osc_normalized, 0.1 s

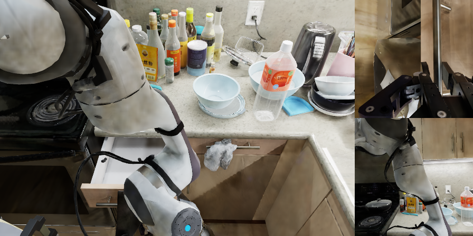R 346 -123 -83, 32 57 -75, 78 29 55, 24. Camera 33 -372 655, 68 26 -68, 35 -94 0

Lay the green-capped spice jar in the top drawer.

[0.038, 0.007, 0.117, -0.038, 0.055, -0.015, 0.45]
